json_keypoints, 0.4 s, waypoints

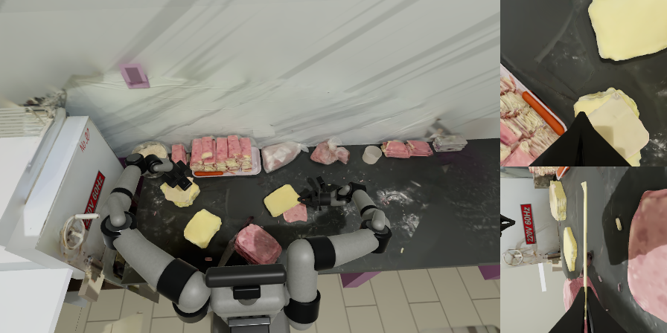R 406 -254 96, 21 92 -33, -6 -32 -94, 1. L 460 230 209, -4 -35 -93, -62 74 -26, 0. Camera -142 -11 1180, 57 -2 -82, -7 -100 -1
{"right": {"points": [380.3, -364.6, 135.5, 406.6, -250.7, 106.2, 405.2, -257.7, 86.0]}, "left": {"points": [464.4, 272.4, 321.1, 454.0, 237.4, 206.4, 466.3, 222.6, 211.5]}}

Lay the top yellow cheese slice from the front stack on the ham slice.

{"right": {"points": [354.2, -426.6, 124.7, 390.6, -317.0, 90.7, 388.4, -323.9, 72.1]}, "left": {"points": [464.5, 272.5, 321.3, 454.2, 237.4, 206.6, 466.5, 222.5, 211.8]}}
